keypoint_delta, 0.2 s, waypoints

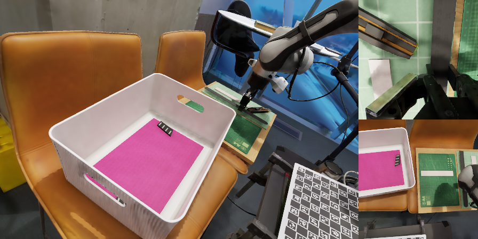R 407 393 706, -1 100 -1, -59 -2 -81, 26. Camera 440, 17 60 79, 96 -27 0

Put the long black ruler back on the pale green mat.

R506502502485500479516501521
